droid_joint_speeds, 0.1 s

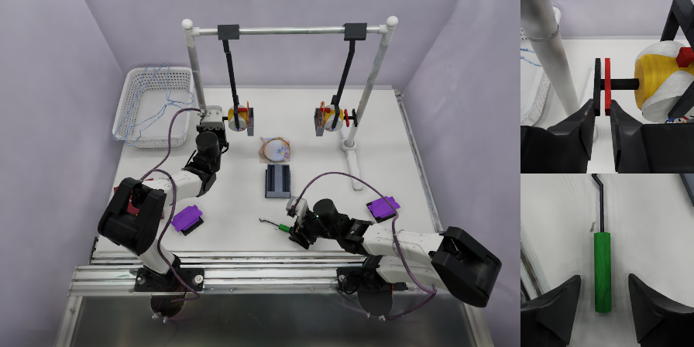R joints 51 63 14 10 -11 -9, 147 -76 23, 32 71 -63, 91 -41 0, 52. L joints -26 91 43 43 -26 -2, 446 171 185, 100 0 -7, 0 -100 1, 17. Camera -177 35 956, 50 0 -87, 0 -100 0

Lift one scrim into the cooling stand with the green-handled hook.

[0.01, -0.02, 0.02, -0.01, 0.01, 0.00, 0.39, 0.00, 0.00, 0.00, 0.00, 0.00, 0.00, 1.00]
